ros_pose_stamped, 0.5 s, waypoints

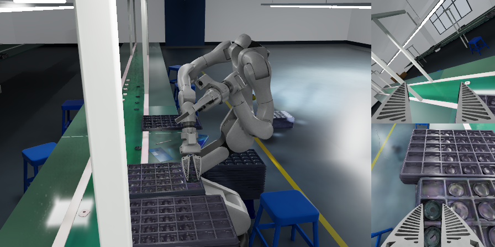R 317 355 75, -1 55 -84, 100 1 0, 41. L 370 561 463, 72 66 -20, 43 -66 -61, 119. Camera 496 1720 851, -10 -93 -34, -99 11 0
right_pose: {position: {x: 0.3166, y: 0.3552, z: 0.0745}, orientation: {x: -0.674, y: -0.682, z: -0.200, w: 0.204}}
right_gripper: {position: 0.0413}
left_pose: {position: {x: 0.3695, y: 0.5614, z: 0.4626}, orientation: {x: -0.775, y: -0.026, z: -0.479, w: 0.411}}
left_gripper: {position: 0.1186}

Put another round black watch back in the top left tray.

right_pose: {position: {x: 0.3168, y: 0.3553, z: 0.0816}, orientation: {x: -0.675, y: -0.682, z: -0.197, w: 0.201}}
right_gripper: {position: 0.0563}
left_pose: {position: {x: 0.3694, y: 0.5612, z: 0.4627}, orientation: {x: -0.775, y: -0.026, z: -0.479, w: 0.412}}
